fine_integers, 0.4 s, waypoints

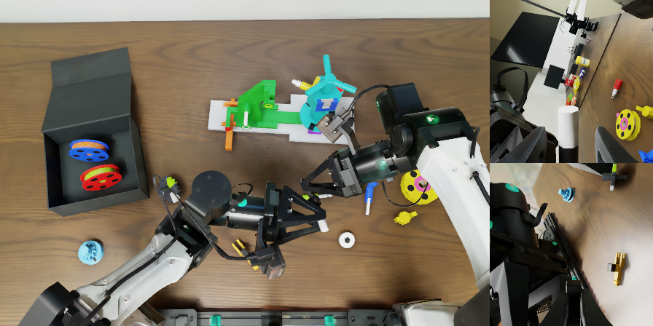R 237 -56 246, -15 86 -48, 50 -35 -79, 8. L 174 -66 250, -11 -99 -5, -34 8 -94, 31. Camera 42 40 915, 33 2 -94, 0 -100 -2
23734,-5643,24641,-19779,-6381,-1649,845,17418,-6627,24950,2431,-20536,19220,3126

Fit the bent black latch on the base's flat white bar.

23734,-5639,24649,-19778,-6380,-1649,0,17430,-6624,25074,2539,-20502,19285,0
